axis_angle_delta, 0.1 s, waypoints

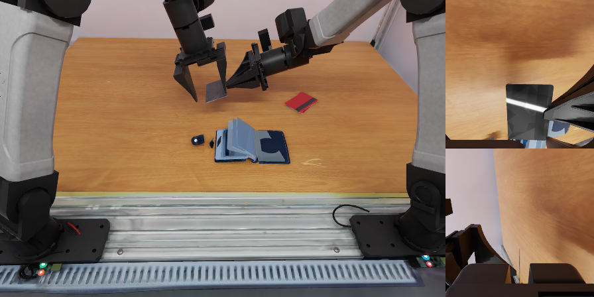R 351 -5 81, 3 93 -36, -5 -36 -93, 0. L 315 39 86, -7 -33 -94, 1 -94 33, 68. Camera -196 31 425, 70 -3 -71, -3 -100 2

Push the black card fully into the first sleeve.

right position: -1.6 -4.9 0.8; rotation: 0.79 0.07 0.60 0.4
left position: -3.4 -1.5 2.8; rotation: 0.13 -0.89 -0.43 3.2; gripper: 5.2
